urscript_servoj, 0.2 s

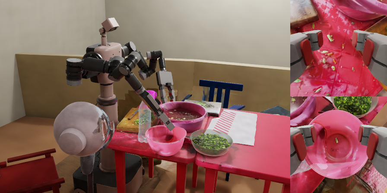R joints -7 100 -44 60 -22 -109 117, 596 -393 173, 45 38 -81, 65 -76 0, 106. L joints -119 -82 134 -124 -30 104 -36, 453 177 63, 31 -41 -86, -51 -84 21, 78. Camera 957 -1736 844, -32 88 -34, 94 35 0
servoj([-0.1174, 1.7524, -0.7701, 1.0508, -0.3812, -1.9055, 2.0358]) # right
rq_move(0) # right
servoj([-2.0823, -1.4353, 2.3437, -2.1631, -0.5258, 1.8221, -0.6326]) # left
rq_move(67) # left

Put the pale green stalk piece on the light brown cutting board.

servoj([-0.1202, 1.7471, -0.7685, 1.0485, -0.3785, -1.9045, 2.0323]) # right
rq_move(1) # right
servoj([-2.1684, -1.5136, 2.4030, -2.0765, -0.5130, 1.9187, -0.7797]) # left
rq_move(45) # left
